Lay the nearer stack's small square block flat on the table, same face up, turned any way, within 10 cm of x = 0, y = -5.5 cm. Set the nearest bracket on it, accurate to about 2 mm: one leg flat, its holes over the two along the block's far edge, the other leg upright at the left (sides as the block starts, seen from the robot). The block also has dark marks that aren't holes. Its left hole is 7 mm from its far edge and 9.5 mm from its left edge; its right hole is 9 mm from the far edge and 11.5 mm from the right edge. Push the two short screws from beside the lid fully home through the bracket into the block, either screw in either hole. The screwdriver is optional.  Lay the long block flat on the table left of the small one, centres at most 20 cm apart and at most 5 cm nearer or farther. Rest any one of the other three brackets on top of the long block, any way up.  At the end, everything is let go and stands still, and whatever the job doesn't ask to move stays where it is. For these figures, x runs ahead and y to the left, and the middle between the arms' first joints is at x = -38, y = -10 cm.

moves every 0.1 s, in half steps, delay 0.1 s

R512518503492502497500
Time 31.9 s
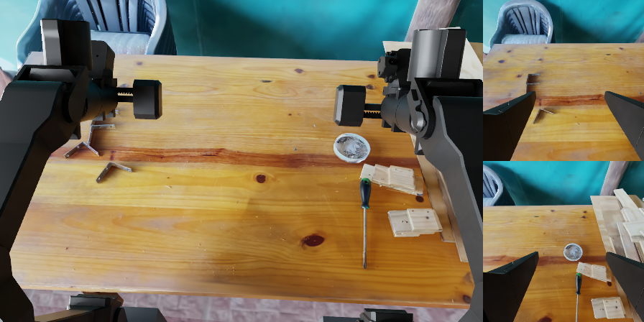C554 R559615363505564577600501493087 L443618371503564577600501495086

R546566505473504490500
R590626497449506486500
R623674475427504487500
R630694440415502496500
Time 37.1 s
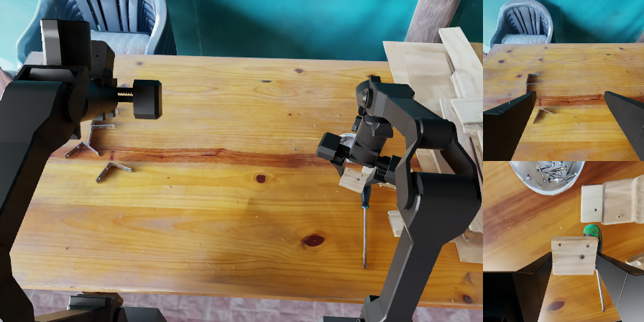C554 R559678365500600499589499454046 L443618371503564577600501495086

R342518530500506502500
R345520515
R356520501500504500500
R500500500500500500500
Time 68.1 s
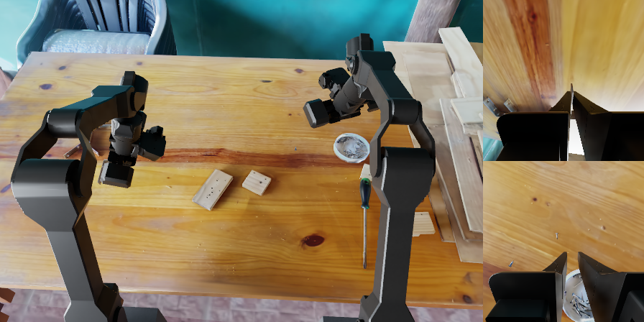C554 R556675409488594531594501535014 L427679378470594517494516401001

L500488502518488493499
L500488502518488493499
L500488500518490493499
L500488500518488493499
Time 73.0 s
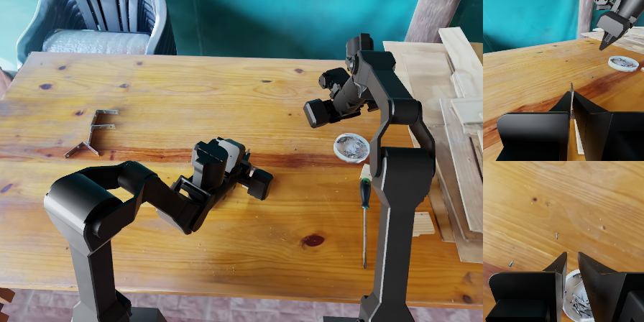C554 R556675409488594531594501535014 L503670377548535581586501449001

hold
hold
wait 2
L500504500
L500508500
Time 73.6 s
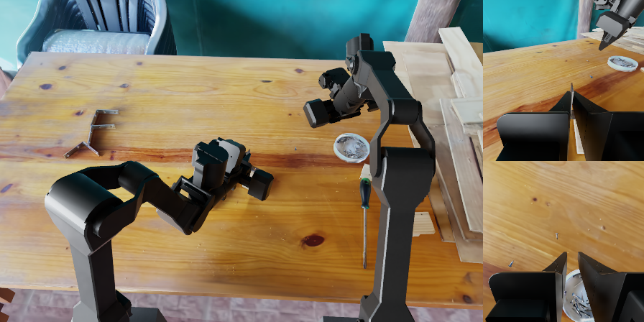C554 R556675409488594531594501535014 L503670377548535581586501449001

L500512498
L500510498
L498508500
L500508500
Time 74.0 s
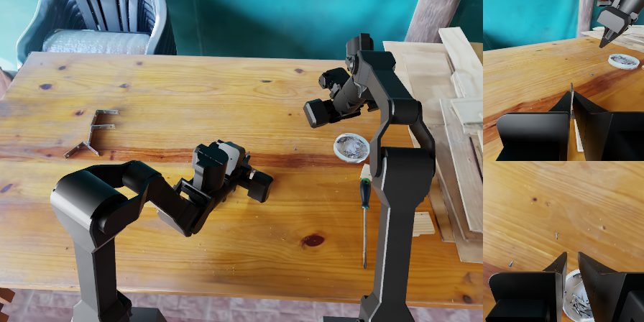C554 R556675409488594531594501535014 L502672377548535581586501449001

L500510498
L500508498
L500504500
hold
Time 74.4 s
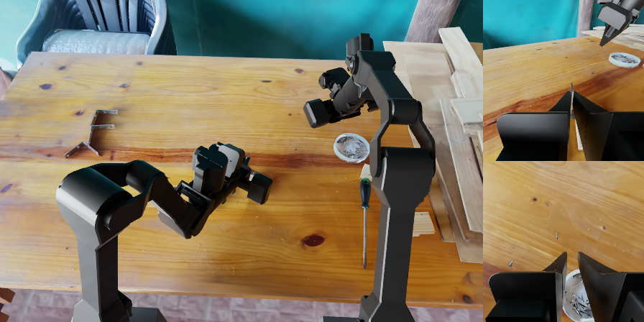C554 R556675409488594531594501535014 L502674377548534581586500449001

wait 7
L500500500500500500517
L500500500500500500517
L500500500500500500515
hold
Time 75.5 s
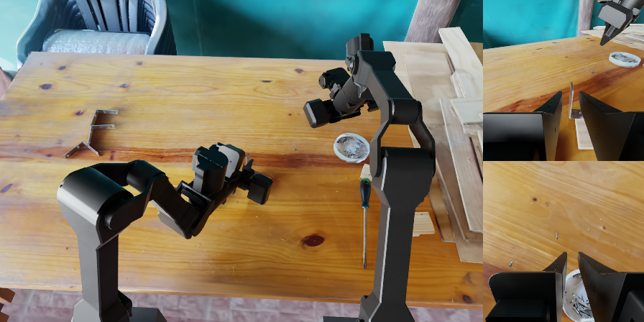C554 R556675409488594531594501535014 L502674377547535581586500449018

L500486500
L500474500
L500468500
L500468500
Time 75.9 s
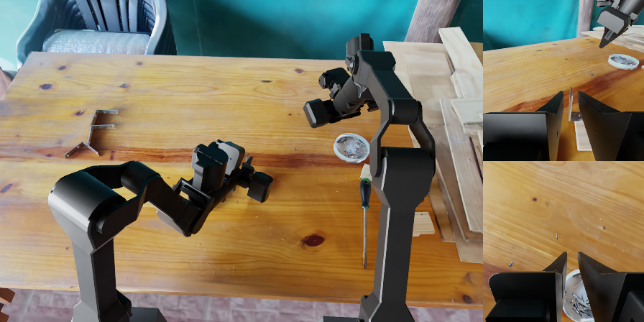C554 R556675409488594531594501535014 L502671377547535581586500449018

L500476500
L500484500487500509500
L500486500475502516500
L500486498467502520500
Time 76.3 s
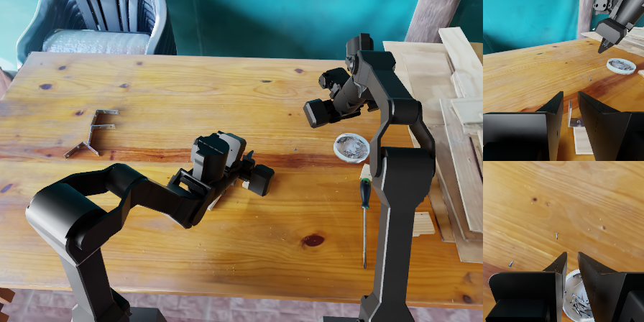C554 R556675409488594531594501535014 L502667377546541579586501449018

L500488498469502520500
L500484498469502520500
L498486498467502520500
L498484498467502520500
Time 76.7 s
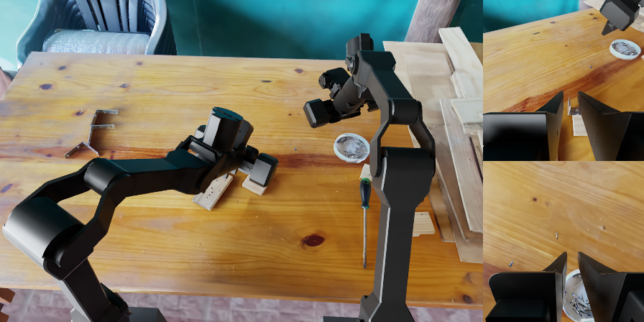C554 R556675409488594531594501535014 L502664377539564567585502448018

L498486498467502520500
L498486498469502520500
L500488496467502520500
L498494498481500511500
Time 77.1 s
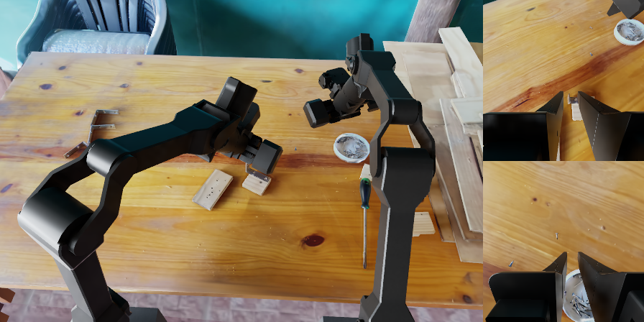C554 R556675409488594531594501535014 L502661376529582550585502447018

L498496500494500502500
hold
hold
hold
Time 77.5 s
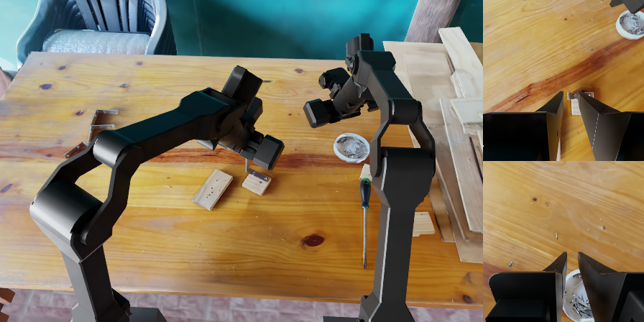C554 R556675409488594531594501535014 L502661376527585545585502447018

hold
L490502507498496500500
L470506526492484501500
L436512551486468501500
L401516571480454499500
L368522582476442498500
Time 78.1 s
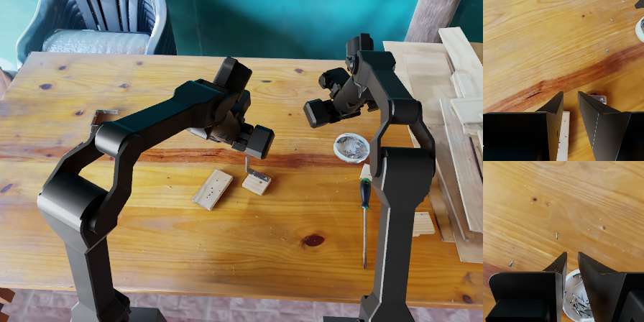C554 R556675409488594531594501535014 L493662383520588543591499459018

L337528580472432498500
L315532570468426496500
L297534553468422494500
L290534531469420494500
